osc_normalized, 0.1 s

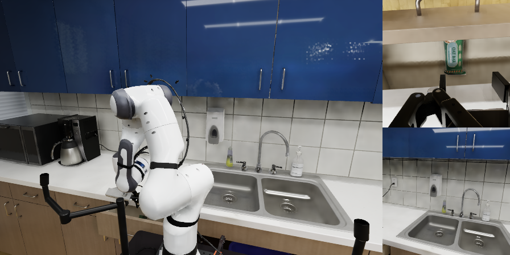R 318 392 182, 21 2 -98, -1 100 1, 62. Camera -513 -185 878, 93 27 -25, 27 -96 0

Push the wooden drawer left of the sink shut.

[-0.140, -0.005, 0.007, 0.000, 0.000, 0.000, 0.09]
